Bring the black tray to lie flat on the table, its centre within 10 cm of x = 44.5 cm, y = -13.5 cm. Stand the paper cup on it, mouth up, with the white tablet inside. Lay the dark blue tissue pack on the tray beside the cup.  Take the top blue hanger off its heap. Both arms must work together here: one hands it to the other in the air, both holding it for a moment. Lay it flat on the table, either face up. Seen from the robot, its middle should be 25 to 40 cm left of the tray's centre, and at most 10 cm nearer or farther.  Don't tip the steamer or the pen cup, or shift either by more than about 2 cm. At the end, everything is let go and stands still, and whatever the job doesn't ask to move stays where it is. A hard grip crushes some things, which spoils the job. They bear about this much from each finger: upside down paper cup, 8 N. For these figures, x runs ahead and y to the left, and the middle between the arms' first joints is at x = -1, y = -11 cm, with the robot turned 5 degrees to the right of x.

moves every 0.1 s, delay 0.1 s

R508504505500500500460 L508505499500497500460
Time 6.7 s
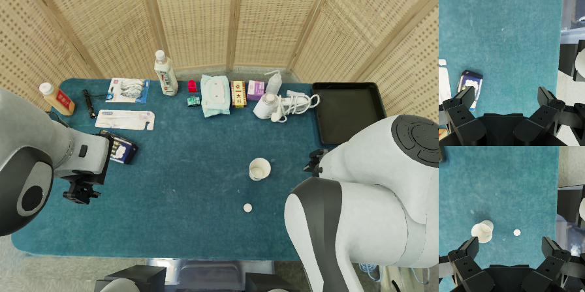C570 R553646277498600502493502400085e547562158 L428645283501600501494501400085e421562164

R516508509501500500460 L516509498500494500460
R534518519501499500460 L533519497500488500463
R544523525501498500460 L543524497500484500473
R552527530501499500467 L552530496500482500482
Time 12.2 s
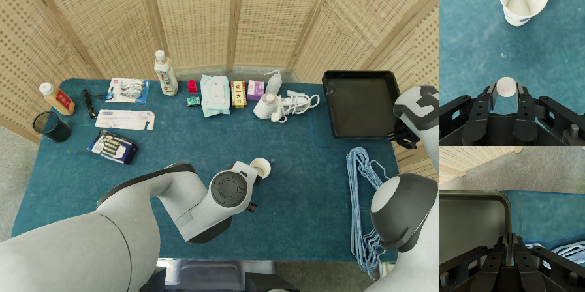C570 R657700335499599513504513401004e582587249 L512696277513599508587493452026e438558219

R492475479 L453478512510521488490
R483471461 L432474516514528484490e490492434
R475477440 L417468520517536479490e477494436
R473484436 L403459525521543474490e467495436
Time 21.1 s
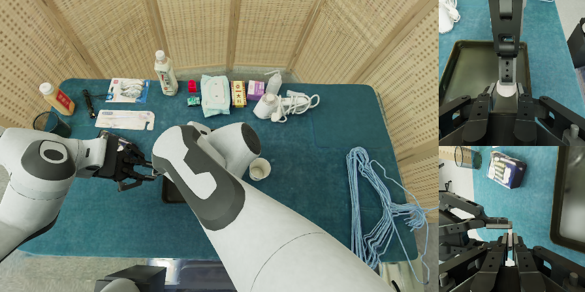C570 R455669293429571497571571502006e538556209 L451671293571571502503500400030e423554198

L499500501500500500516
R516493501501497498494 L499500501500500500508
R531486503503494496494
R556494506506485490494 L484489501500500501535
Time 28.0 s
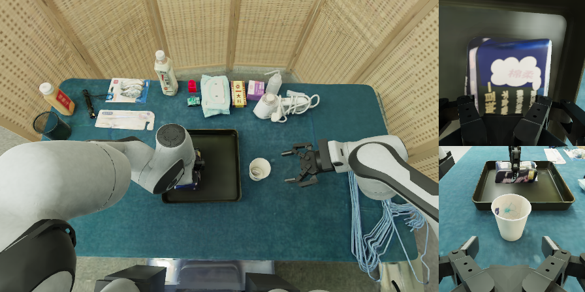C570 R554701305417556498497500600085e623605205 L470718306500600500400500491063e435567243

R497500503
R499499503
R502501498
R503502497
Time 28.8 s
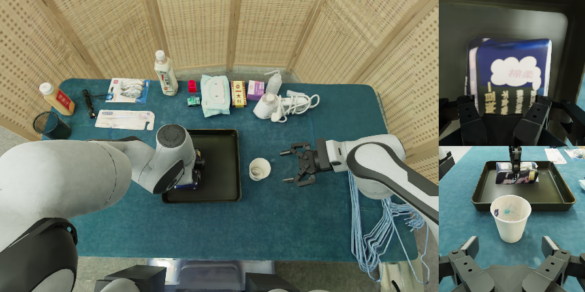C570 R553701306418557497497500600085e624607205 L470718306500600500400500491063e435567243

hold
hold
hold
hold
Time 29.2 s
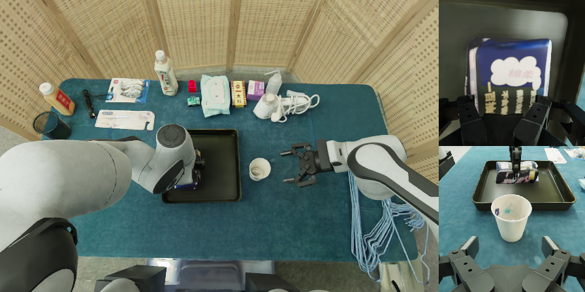C570 R554701305418557497497500600085e624606204 L470718307500600500400500491063e435567243

hold
R488509501 L500500500500500500522
R476517501 L500500500500500500522
R466524501e506524512 L500500500500500500522
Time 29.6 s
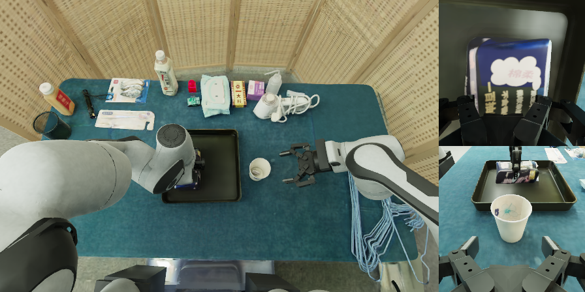C570 R551702305418557497497500600085e624608205 L470718307500600500400500491066e435567243

R468523501e507527510 L500500500500500500516
R474519500 L500488500500500500507
R477519498 L500477500
R481514499 L500466499
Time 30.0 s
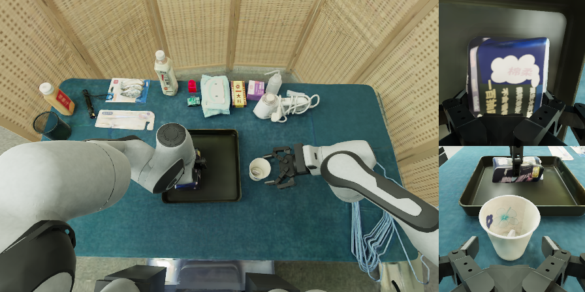C570 R538711305418557497497500600085e626617211 L470715307500600501400500491085e435566241

R485510501e501513506 L500465498
R495505500e504513498 L500465498
L500463498
R502499499 L500478498
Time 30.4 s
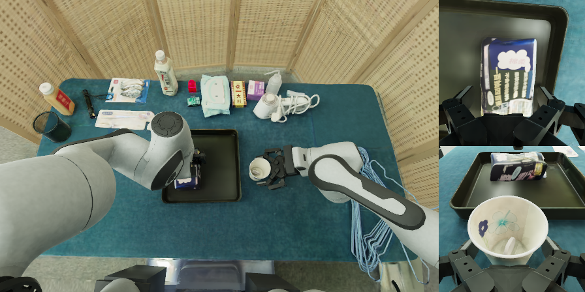C570 R533715305418557497497500600085e626620214 L470700307500600501400500491085e433560230

L500494498
L501506499
L501504500
hold
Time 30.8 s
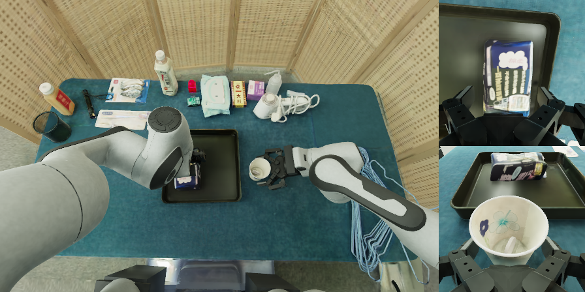C570 R533715305418557497497500600085e626620213 L470697307500600500400500491085e433559226

hold
hold
hold
hold
hold
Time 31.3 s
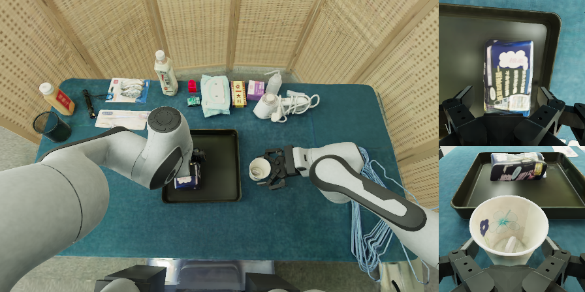C570 R533715305418557497497500600085e626620213 L470697307500600500400500491085e432558226

R500500500500500500481 L495496499500494500460
R500500500500500500481 L491493497500487500460
R500500500500500500484 L483487493500478500460
R500500500500500500494 L479484490499471500460
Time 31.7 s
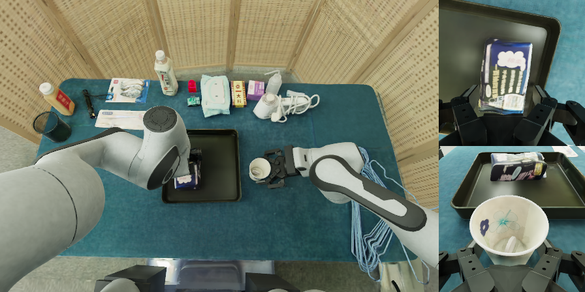C570 R533715305418557497497500600069e626620213 L468695306500600500403501477068e432558223

R500493500 L476481488499467501463
R500486500e502499492 L476481489500466501472
R500479500e502495489 L477481489500466501482
R501478500 L476482488500466500491
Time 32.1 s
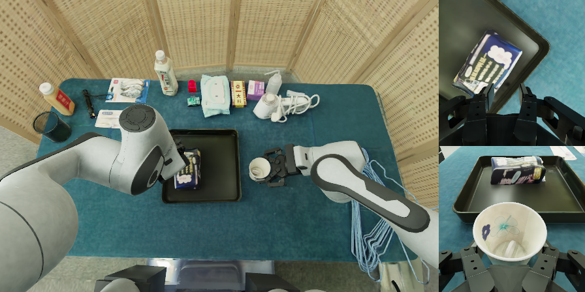C570 R533711305418557497497500600066e626619212 L458687302500600500425500433030e430555212

R500467500 L475481488500466500500
R499456500 L476481488500465500500
R479462503 L476481488499465500500
R460478506 L477481489499466500500
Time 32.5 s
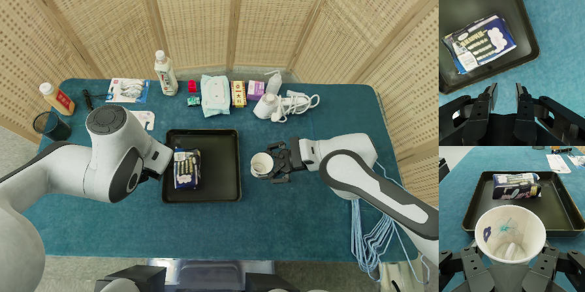C570 R532697306418557497497500600066e625614209 L448680298500600500469500405026e428554199

R441497511 L476481489500466501500
R440502515 L477481489500466501500
R447509514 L477482489500466501500
R452514512 L477482489499466500500
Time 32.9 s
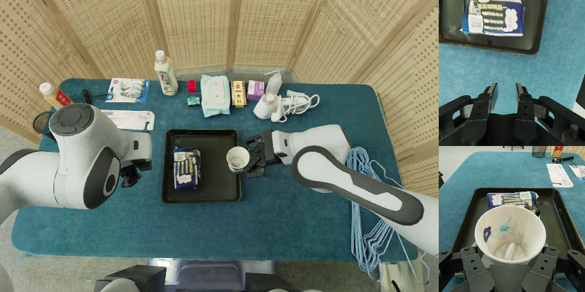C570 R510694309418557497496501600066e621613221 L438672294500600500520500402026e430555188

R469527509 L481485490500473500500
R485536506 L486487492500479500500
R500533503 L492492495500485500500
R501523501 L493495496499490500500
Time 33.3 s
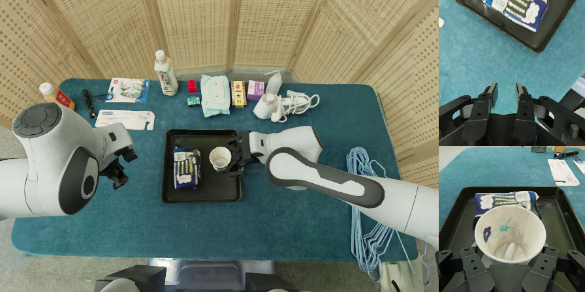C570 R499704312418557497497501600066e616617234 L430666290500600501555500416026e432556180

R499516502 L497497499499495500500
R498516502
R498511502
R499504501
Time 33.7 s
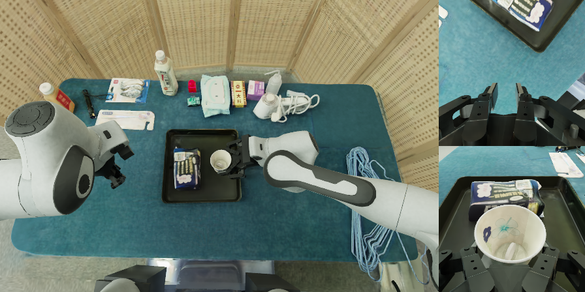C570 R499711312418557497497501600066e616621236 L429665290500600500560500420026e433557179

hold
hold
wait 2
R500500501500500500519
R501500501500500500519
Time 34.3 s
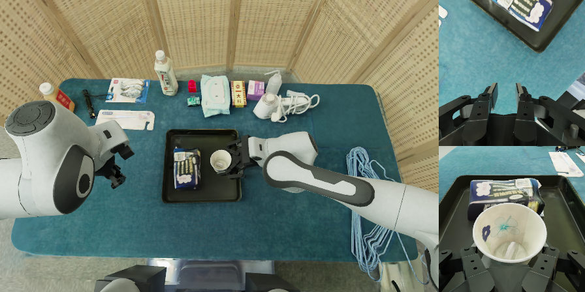C570 R499712312418557497497500600068e616622236 L429665290500600500560499420026e433557180

R502499501500500500516
R503498500500499500507
R517486500
R530474501
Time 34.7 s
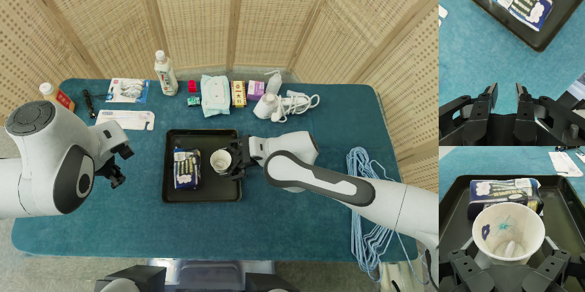C570 R500711312418557497497500600085e617621234 L429665290500600500560499420026e433557180

R546464500500502499460
R549463497499503497460
R555469494497510491460
R561472493495515486460
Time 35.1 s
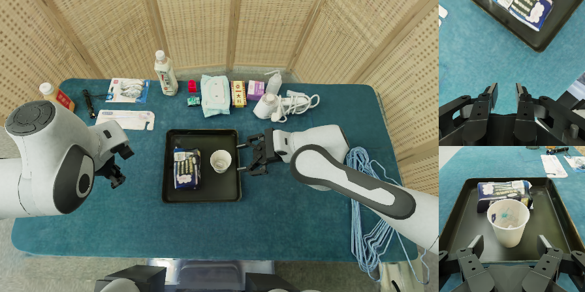C570 R519698313420560501502501600068e621611219 L429665290500600500560499420026e433557180

R567475489495519483460
R567476488494521482469
R568479489494522482478
R566480489493521482488
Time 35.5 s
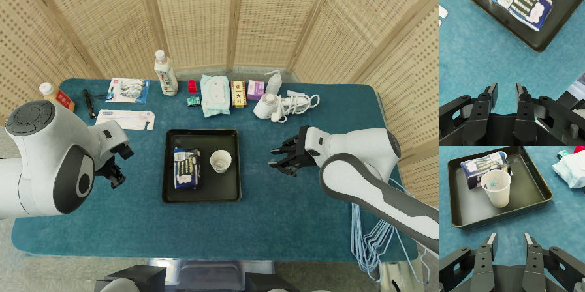C570 R547688310440579515531506595031e613588200 L429665290500600500560499420026e433557180

R567483489491521483500
R570487489490521484500
R570492490489521485500e464473493
R570495490488522485500
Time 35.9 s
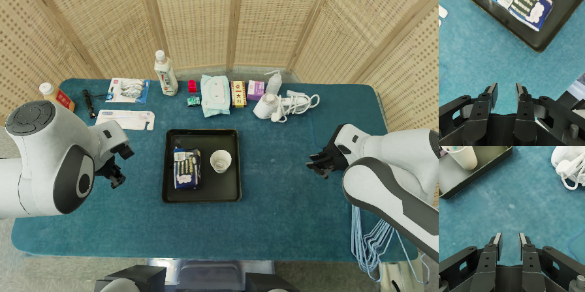C570 R577682306467593519561506579023e597570191 L429665290500600500560499420026e433557180

R571500490486521486500
R571502490485521487500
R570506492485522489500
R570508492485522490500e501504533
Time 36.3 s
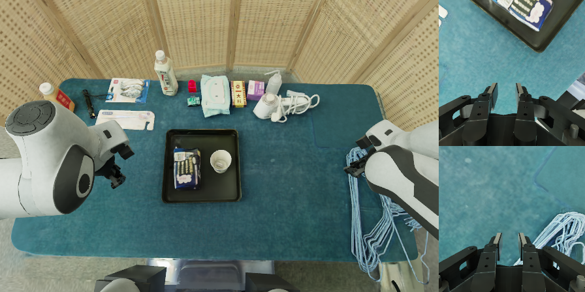C570 R607682300490599506584505554023e585563197 L429665290500600500560499420026e433557180

R568511492484521491500
R568512492484520492500
R553510496488516494500
R538505498492511495500
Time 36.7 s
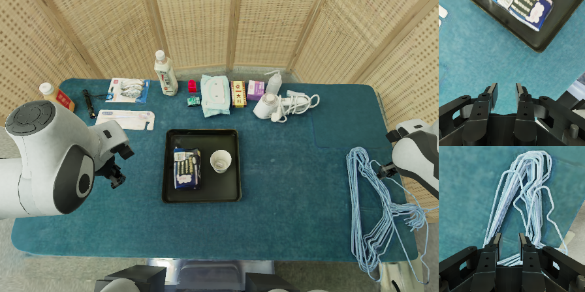C570 R634686296501599485597502525023e591567208 L429665290500600500560499420026e433557180

R515500499496505497500
R503499500
hold
hold
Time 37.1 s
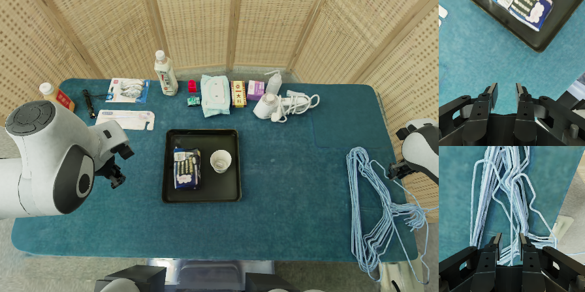C570 R641687296504598480598500518023e595571211 L429665290500600500560499420026e433557180

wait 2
R500504506509500502493
R499508513517500503493
R500516509516500503495
R498521503509499502500
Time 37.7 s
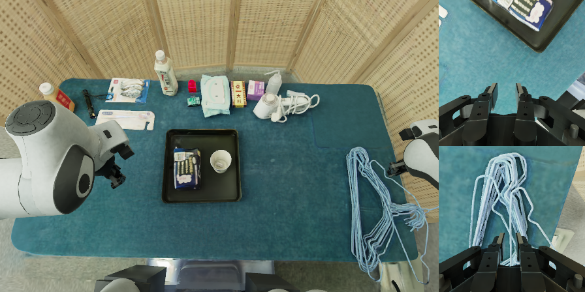C570 R642689299501600494599500517016e596571208 L429665290500600500560499420026e433557180

R497523506504499501500
R500524503
R501526500
R501527501
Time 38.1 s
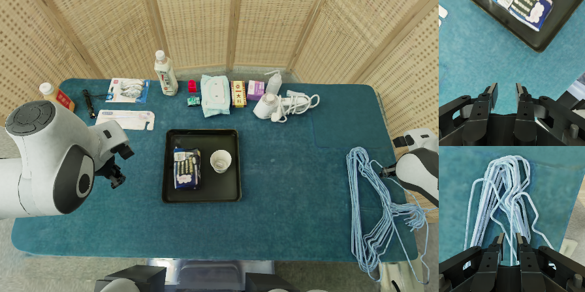C570 R641699300499600500598501518016e601574207 L429665290500600500560499420026e433557180

R501525501
R501522502
R501515502
R501510502
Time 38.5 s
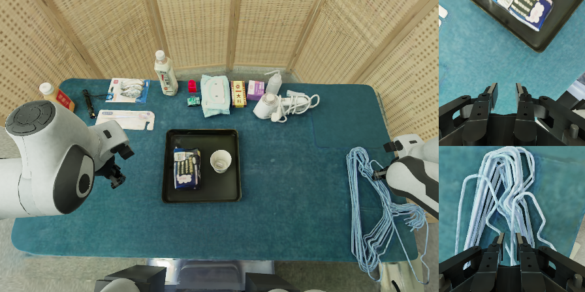C570 R640708300499600500598501518016e605579209 L429665290500600500560499420026e433557180

R502504501
R501501501
hold
hold
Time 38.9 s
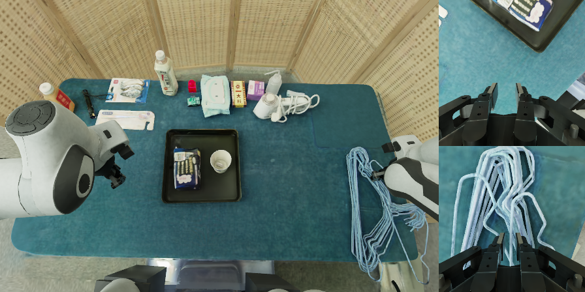C570 R641710300500600500598500518016e606580210 L429665290500600500560499420026e433557180

hold
R500501500500500500484
R500501500500500500484
R500501500500500500488
R500501500500500500495
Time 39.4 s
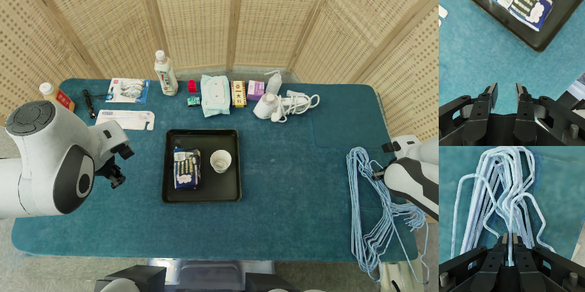C570 R641710300500600500598500518005e605580210 L429665290500600500560499420026e433557180

R500493500500500500495
R500484500500500500495
R500468500
R499458499
R484448503500504500495
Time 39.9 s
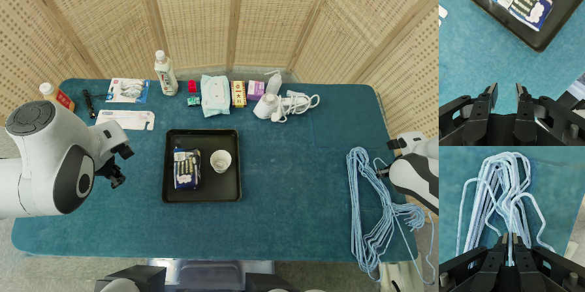C570 R641702301500600500598500518005e602576208 L429665290500600500560499420026e433557180

R470443508500507501495
R447459516499510500495
R437479521499513500495e460480513
R430499524500514501495
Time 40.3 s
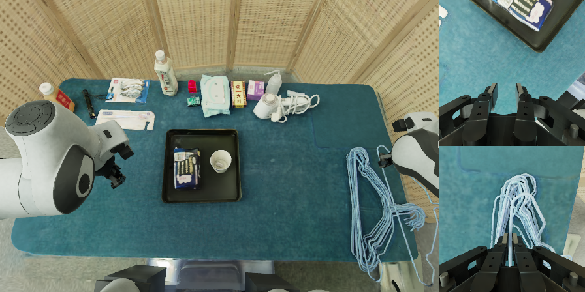C570 R627683306501600500600499506005e588566208 L429665290500600500560499420026e433557180

R434501524500514501495
R437499523500515500495
R434499524500515500495
R433499521500514499495
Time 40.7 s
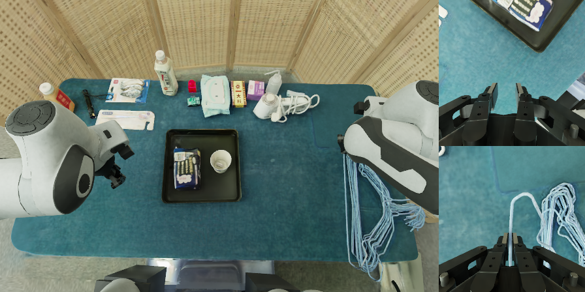C570 R599683317499600500599501484005e579563215 L429665290500600500560499420026e433557180

R433499520500514500495
R433500517500515500495
R433500515500515500495e480500517
R432500512500515500495e479500516 L506502499501500499500
